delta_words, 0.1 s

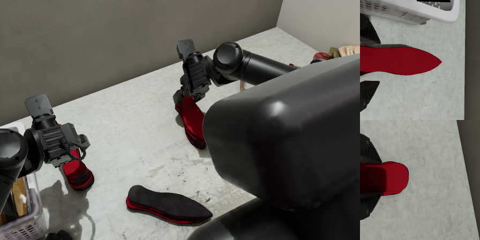R 26 693 744, -13 88 45, 96 0 28, 50. L -321 660 486, -24 88 40, 86 0 51, 65. Camera 766, 0 73 68, 100 0 0

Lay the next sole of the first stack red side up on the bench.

R up 9 tipaway 0 close 41 L right 0 open 1
